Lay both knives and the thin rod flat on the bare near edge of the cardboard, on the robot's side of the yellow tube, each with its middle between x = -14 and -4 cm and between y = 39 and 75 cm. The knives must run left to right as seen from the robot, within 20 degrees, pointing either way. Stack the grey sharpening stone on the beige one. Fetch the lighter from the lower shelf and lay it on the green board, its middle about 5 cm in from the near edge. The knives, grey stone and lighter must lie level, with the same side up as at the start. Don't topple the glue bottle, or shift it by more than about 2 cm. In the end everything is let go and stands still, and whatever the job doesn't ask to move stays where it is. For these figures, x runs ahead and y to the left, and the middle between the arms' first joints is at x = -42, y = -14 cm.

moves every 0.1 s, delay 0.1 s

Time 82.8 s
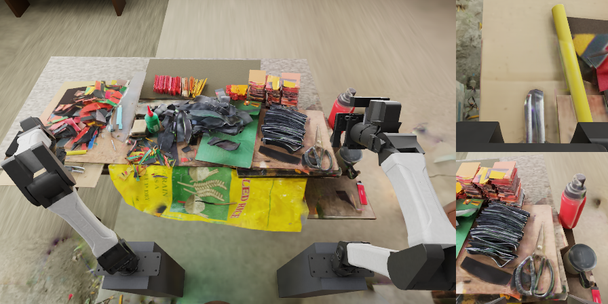C558 R594669365501568573600501498074 L338721363451587503506500600022

L502502499
L502502499
L502502499
L501502499
L501502499
L501502499
L501501499
L501501499
L501502499500500499528
L501501499500500499528
L502501499500500499526
L501500500500500499505
hold
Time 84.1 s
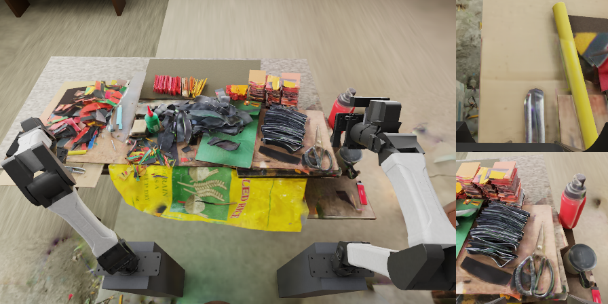C558 R594669365501568573600501498074 L338722362451587503506500600051

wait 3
L501494500
L501489500
L501480500
L500471500
L498460503
L497452505503500502500
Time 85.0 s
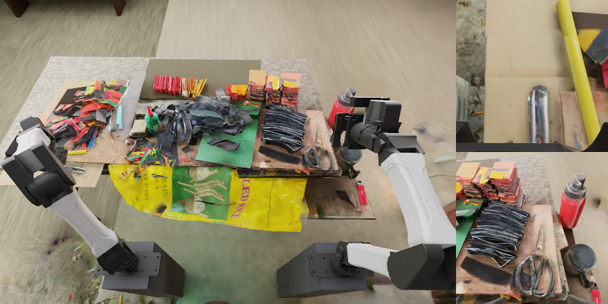C558 R594669365501568573600501498074 L339721361453588501506503600050

L506452515504506503500
L515455524505511504500
L519458528505514504500
L524457537506519505500
L525455543508522506500
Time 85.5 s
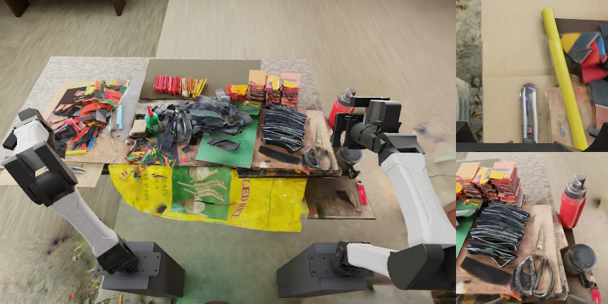C558 R594669365501568573600501498074 L342714366453588503512503599050

L518458535508519507500
L516459534509521507500
L514460537510523508500
L516461543512526509500
L520462549513528510500
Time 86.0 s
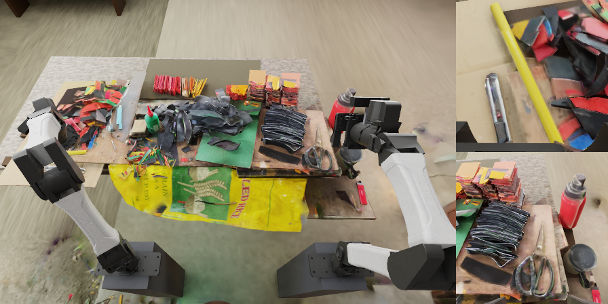C558 R594669365501568573600501498074 L350711375455588513531502595050

L524463552513529510500
L525465552513529509500
L525468551512529509500
L524470551512528509500
L523473552512528509500
